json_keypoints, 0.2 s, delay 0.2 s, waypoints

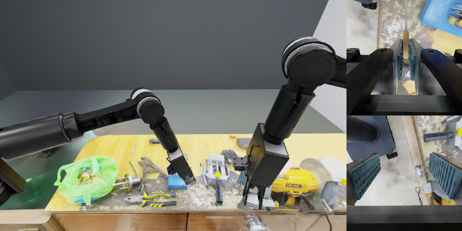R 345 -187 223, 1 4 -100, 96 -28 0, 63. L 459 -67 110, 10 -34 -94, 96 27 0, 7. Base. Camera 104 -1 653, 82 0 -58, 0 -100 0
{"right": {"points": [344.3, -192.5, 342.4, 305.6, -175.8, 222.7, 385.3, -198.7, 222.4]}, "left": {"points": [447.4, -26.9, 222.6, 472.5, -63.5, 110.2, 446.1, -71.0, 110.1]}, "base": [0.0, 0.0, 0.000]}

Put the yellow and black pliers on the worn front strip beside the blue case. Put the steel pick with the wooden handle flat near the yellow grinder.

{"right": {"points": [327.2, -244.0, 375.7, 287.9, -229.6, 255.7, 367.0, -257.9, 255.8]}, "left": {"points": [447.1, -75.6, 219.5, 468.7, -113.1, 107.2, 449.4, -118.6, 107.1]}, "base": [0.0, -0.1, -0.003]}
